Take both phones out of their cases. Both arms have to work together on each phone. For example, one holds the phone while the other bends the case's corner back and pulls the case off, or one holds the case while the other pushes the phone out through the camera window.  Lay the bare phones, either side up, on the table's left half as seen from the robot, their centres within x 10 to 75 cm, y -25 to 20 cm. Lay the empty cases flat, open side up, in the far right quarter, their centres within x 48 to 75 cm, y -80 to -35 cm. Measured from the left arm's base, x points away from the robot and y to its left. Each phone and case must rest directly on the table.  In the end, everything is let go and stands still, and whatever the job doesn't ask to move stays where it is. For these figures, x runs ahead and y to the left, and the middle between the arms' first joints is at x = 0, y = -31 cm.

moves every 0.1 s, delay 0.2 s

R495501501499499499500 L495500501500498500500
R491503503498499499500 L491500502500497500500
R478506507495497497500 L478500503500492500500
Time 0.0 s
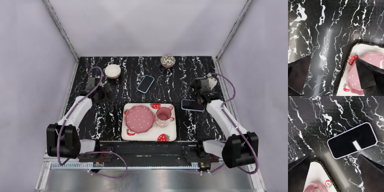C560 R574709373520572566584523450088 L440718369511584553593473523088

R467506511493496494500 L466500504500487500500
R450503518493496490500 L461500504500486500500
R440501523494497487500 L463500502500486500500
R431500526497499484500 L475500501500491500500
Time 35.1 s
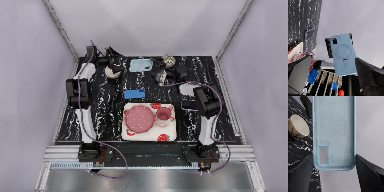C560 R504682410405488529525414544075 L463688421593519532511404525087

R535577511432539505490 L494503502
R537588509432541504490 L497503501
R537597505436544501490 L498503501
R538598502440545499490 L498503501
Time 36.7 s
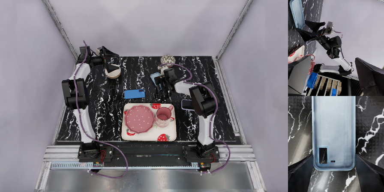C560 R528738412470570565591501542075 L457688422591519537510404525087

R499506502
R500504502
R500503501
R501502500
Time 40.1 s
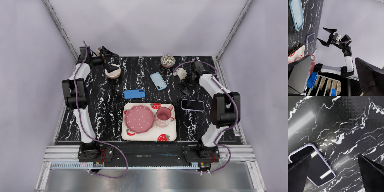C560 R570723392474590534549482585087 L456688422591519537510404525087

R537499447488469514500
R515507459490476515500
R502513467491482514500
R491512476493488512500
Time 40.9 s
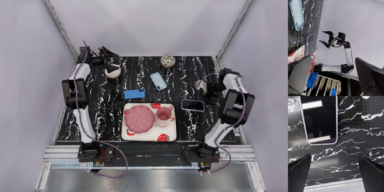C560 R596725377460591511512493599087 L456688422591519537510404525087

R489505481492500507500
R489505481492500507500
R489504482492500507500
R490503483492500506500
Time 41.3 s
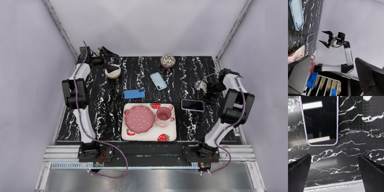C560 R595726377459591510511494599087 L456688422591519537510404525087

R492502486494501505500
R495502490495500503500
R497501494497500502500
hold
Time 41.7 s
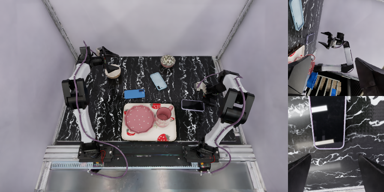C560 R593727373455589506511499599087 L456688422591519537510404525087

hold
R502498503
R502498503
R502498503
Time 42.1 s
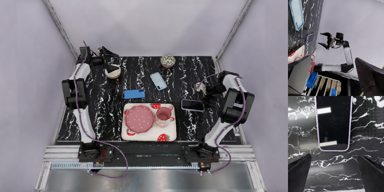C560 R592727371453588503511502599087 L456688422591519537510404525087

R502499503
R502499503
R502499503
R501498503
R501499503
R501499502
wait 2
R502504501
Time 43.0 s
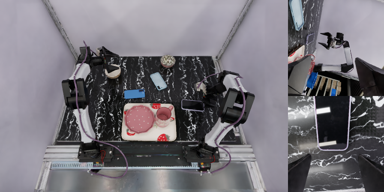C560 R593727372453588504511502599087 L456688422591519537510404525087

R503508500501500499500
R507520499500500497500
R510531497500500496500
R510540493499500495500
R512543492499500494500
R505535496501499494500 L500500500499500499500
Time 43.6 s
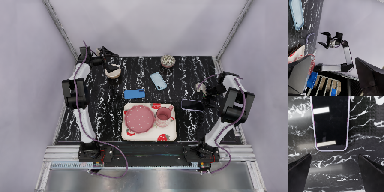C560 R594731372453588504511502599087 L456688422591519537510404525087

R499526501502499494500
R486519504502499495500 L500500500497500499500
R477516505501500496500 L500499500497500499500
R472513503500500497500 L500498501495500498500
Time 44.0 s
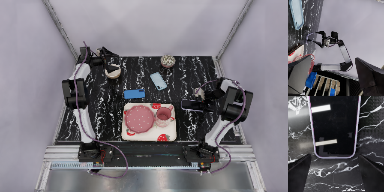C560 R594740370455589504512502599087 L456689422591519537509404527087

R474511501500501497500 L501497501493499498500
R484507500500503498500 L501497501491499497500
R489507497499503498500 L501497502490499497500
R492507495498502499460 L501496502490499497500
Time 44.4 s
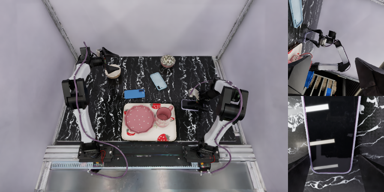C560 R587742372457590504509500600087 L456689422591520536508406532087

R493507495499501499460 L501496502490499497500
R493507495499500499460 L501494503490499497500
R493506493498501499460 L501493503491499497500
R487497498501500499460 L501492504491499497500
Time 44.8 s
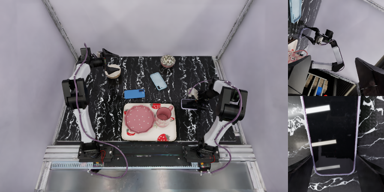C560 R587742373458590506511499599075 L457689421591521535505409542087

R481487502503499500460 L501493503491499497500
R468468510508497501490 L501493503490499497500
R459450517514496502490 L502493503490499497500
R445439527521496505490 L502493503490499497500
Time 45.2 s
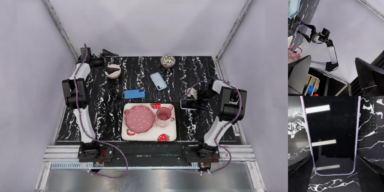C560 R584742373458591505510499600075 L457689421591522534501414551087

R433436535525496509490 L502493503490499497500
R422439540525496514490 L502493503490499497500
R417442544525496517490 L502493503490499498500
R415439548525497520490 L502493503490499498500
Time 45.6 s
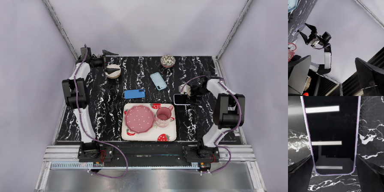C560 R569729378456589514502485599075 L457688421591523533498420560087

R413433550526497523490 L503494503490499498500
R411426551526496526490 L503495502490499497500
R410422551525495528490 L503495502490499497500
R409423550522495529490 L503495503490499497500
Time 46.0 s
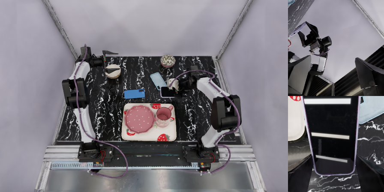C560 R546719387444579524499470595075 L457687422592524532495426567087

R408427549519494530490 L503495502489499497500
R411434546516493529490 L504494502489500497500
R414436544515493529490 L506494502489500498500
R426440540514494527490 L513493500490502498500
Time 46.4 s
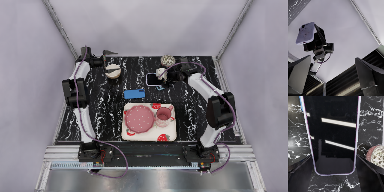C560 R522704400428561531502456590075 L457687422592525531492434575087

R436442535514494525490 L520494497490503498500
R452448525513495520490 L533495492491506498500
R463452519512496517490 L545495489492509498500
R474457511511497513490 L551495486495511499500
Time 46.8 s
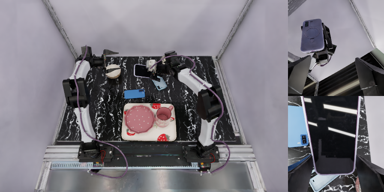C560 R503698410417546530506454588075 L458687421592526529491442581087

R480460507511497511490 L552495485496511499500
R483462505511497510490 L541495487498509499500
R484464505511497509490 L532495490499507500500
R485464505511497508490 L519495494500504500500
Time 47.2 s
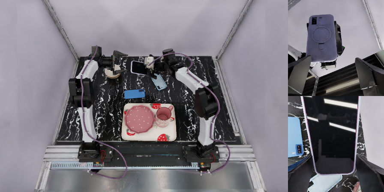C560 R499695413414541530509454588075 L473687417595526517499447585087

R485465505511498508490 L511495498
R486467505510498508490 L505495500
R489472505509498506490 L504495501
R494478504508499505490 L504495501
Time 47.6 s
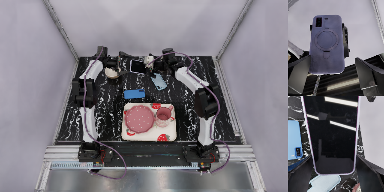C560 R497693413413538530509452587075 L479687414596526512503448586087

R499483505506500503490 L504495501
R501490504504501502490 L504495501
R502495502 L503495501
R503497501 L502495501
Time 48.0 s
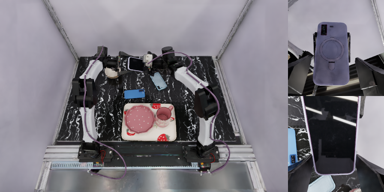C560 R495688414410533530509448585075 L479687414596526512503449586087

R503499500 L502497501
R503499499 L502499500
R503500499 L501500500
R503500499
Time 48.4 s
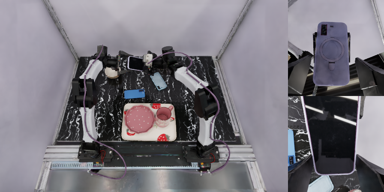C560 R494687414410531531510447584075 L479686415596526512503448585087

R503500499
R502500499
R502500499
R502500499
R502501499
R501503499
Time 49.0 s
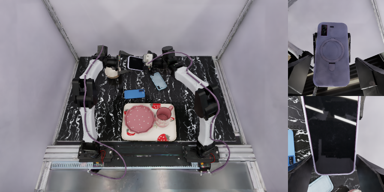C560 R494686414410531531510446584075 L480685415596526512503448585087

R501505499
R501505500
R501504501
R500502501
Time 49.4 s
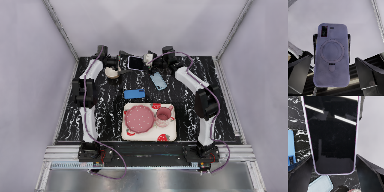C560 R495686414410531531510446584075 L480685415596526512503448585087

hold
hold
hold
hold
R499501500 L502501499
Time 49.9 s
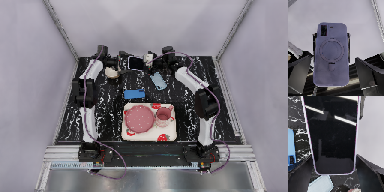C560 R495686414410531531510446584075 L480685415596526512503448585087

R498501499 L504502498500501500500
R496501498500499500490 L510502495500503500500
R494500496 L516502492499504500500
R491500494500498500490 L520502490499505500500
R489500493 L522502489499505500500
R489500492500497500490 L517501491499504500500
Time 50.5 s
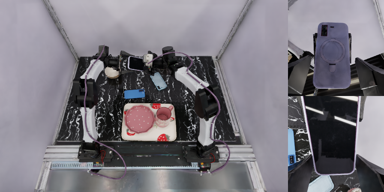C560 R495686414411532531510447584075 L482685414596526510505447585087

R491500493 L511501494499503500500
R493500495 L505501497
R495500497 L502501498
R496500497
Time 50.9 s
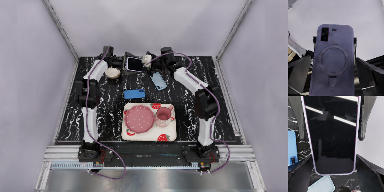C560 R493687412410532530509447584075 L488686411596526506509447585087

R496500497
R496500497
R496500497
R496500498
R498500499
hold
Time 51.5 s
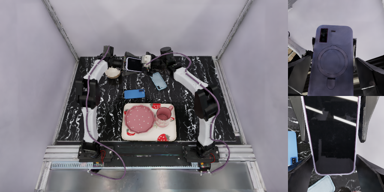C560 R492687412410532530509447584075 L488686411596526506509447584087

hold
hold
hold
hold
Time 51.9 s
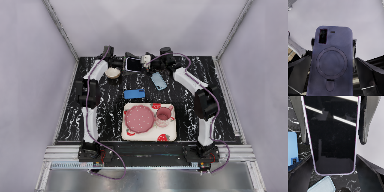C560 R492687412410532529508447584075 L488686411596526506509448585087

hold
L499501500500500500460
L499501500500500500460
L499500500500500500460
L499500500500500500460
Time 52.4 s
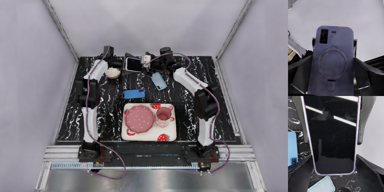C560 R492686412410532530509446584075 L488686411596526505509448585076

L499500500500500500460
L499500500500500500460
hold
hold
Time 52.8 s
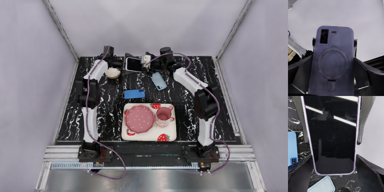C560 R492686412410532530509446584075 L488686411596526505509448585075

R500500499500499500514
R500500499500499500513
R500500500500499500513
hold
R501501502 L501497501
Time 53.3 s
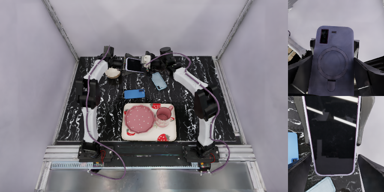C560 R491686411409531528508447584085 L488686411596526505510448585075

R501501502 L501497501
R501502502 L500497501
R505499500 L499497501
R509496497 L499497500503500499490
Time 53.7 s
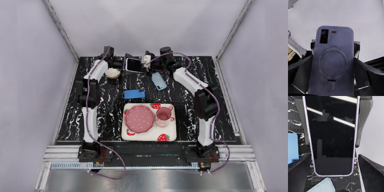C560 R491686411409531527507447584087 L488687411596527505510449585075

R513495492 L496501495509502500490
R516493486497500498500 L493504491516503501490
R512504485493499497500 L486511482528506503490
R506518487490498496500 L480514476538508504490
R497540486484496495500 L469516470551510506490
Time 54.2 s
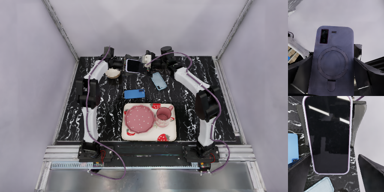C560 R492682410409530528507445583087 L488689409596527505512443582075

R490554485480494493500 L462514466562512507490
R485565482476493492500 L458516464568514509490
R482574480474492491500 L456522464571515510490
R481577473472491491500 L456529465570517512490
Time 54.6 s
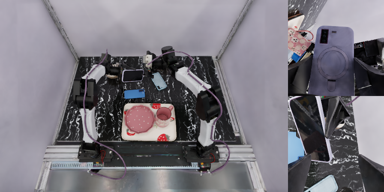C560 R493685408409534524504451587087 L480700401595530507522418553075

R481573469472490491500 L455535466569517513490
R482568467472491491460 L455537468568518514490
R482565466472491491460 L454537468566518515490
R475560463473492492460 L455536469566519516490
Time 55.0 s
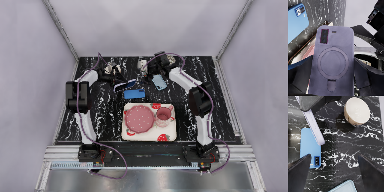C560 R487703403411544509495469595082 L467711391593534513535406494075

R468557462474493492474 L456535469564519516490
R454549461477494492478 L458533468562520516490
R442542461479495493489 L460531468561520517490
R433532461483498494500 L466526470555519516490
